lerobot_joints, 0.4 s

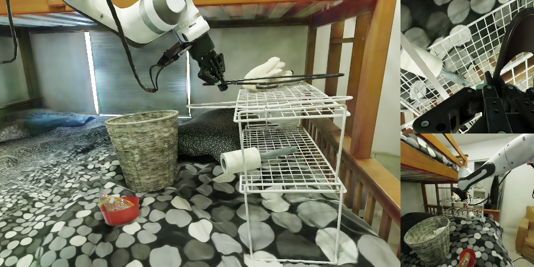R joints 31 28 -19 -81 -12 134 93, 786 168 389, 48 -17 -86, 84 37 40, 7. Camera 227 -480 506, 56 77 -30, 81 -59 -2
{"j1.pos": 30.7, "j2.pos": 28.0, "j3.pos": -18.8, "j4.pos": -81.4, "j5.pos": -12.2, "j6.pos": 133.6, "j7.pos": 92.6, "grip.pos": 8}

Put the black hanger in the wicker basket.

{"j1.pos": 31.4, "j2.pos": 24.6, "j3.pos": -17.7, "j4.pos": -83.8, "j5.pos": -10.5, "j6.pos": 132.7, "j7.pos": 92.5, "grip.pos": 0}
